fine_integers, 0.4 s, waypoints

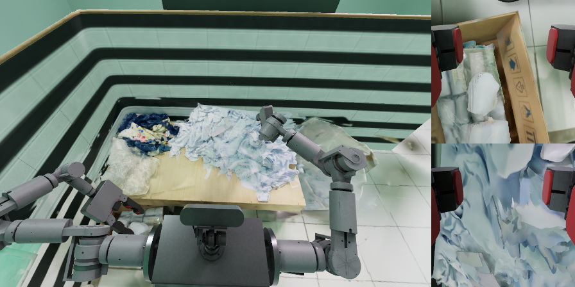R 746 -282 583, 62 -5 -78, -78 -16 -61, 106. L 194 440 372, -19 -45 -87, -98 17 12, 106. Camera -113 -12 1471, 63 1 -78, 3 -100 1
74587,-28196,58349,-19990,17328,-7423,10600,19448,43981,37176,17532,-20113,3117,10600

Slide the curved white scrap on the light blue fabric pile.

74575,-27796,58349,-20105,17240,-7460,10597,19279,43941,37082,17514,-20067,3067,10580
